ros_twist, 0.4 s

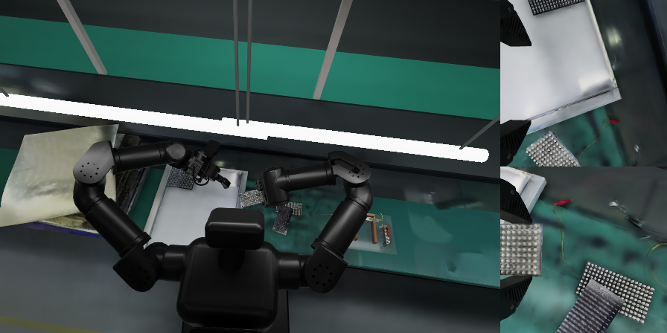R 384 -101 125, 24 9 -97, -93 -28 -26, 68. L 400 109 201, 17 -14 -97, -41 -91 6, 91. Camera -147 -40 1260, 52 0 -86, 5 -100 2

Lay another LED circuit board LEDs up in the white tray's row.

right_twist: {linear: {x: 0.032, y: 0.023, z: 0.011}, angular: {x: -0.10, y: -0.06, z: 0.53}}
right_gripper: {position: 0.056}
left_twist: {linear: {x: -0.025, y: -0.053, z: -0.011}, angular: {x: 0.01, y: -0.30, z: -0.04}}
left_gripper: {position: 0.090}
